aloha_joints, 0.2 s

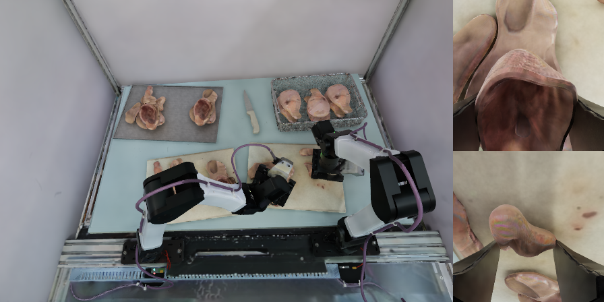R joints 11 85 44 -43 12 112, 262 -263 32, 15 -19 -97, -96 20 -19, 57. L joints -73 113 58 12 -31 -23, 209 -108 29, 69 -44 -58, -56 -82 -4, 76. Camera -200 16 931, 53 4 -85, -2 -100 -6
[-1.269, 1.978, 1.010, 0.205, -0.547, -0.403, 0.91, 0.185, 1.492, 0.776, -0.755, 0.214, 1.947, 0.68]

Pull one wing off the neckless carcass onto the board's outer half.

[-1.269, 1.987, 1.002, 0.118, -0.537, -0.414, 0.65, 0.194, 1.486, 0.816, -0.824, 0.281, 1.952, 0.45]
